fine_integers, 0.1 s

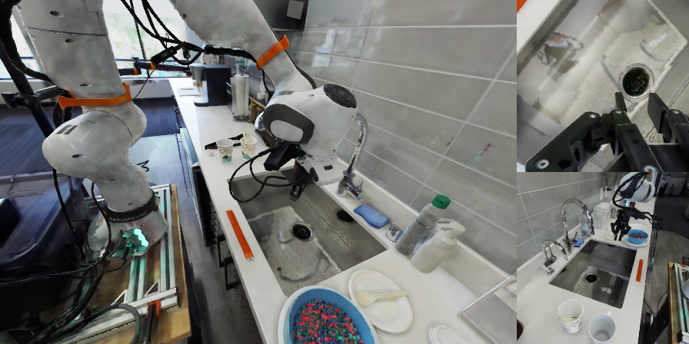R 466 -123 339, 6 29 -95, 73 64 24, 29. Camera 159 -518 746, 33 75 -57, 93 -37 5
46565,-12325,33900,-12188,-27845,-4537,2930

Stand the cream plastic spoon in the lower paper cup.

48246,-17081,32229,-11083,-28761,-3630,2956
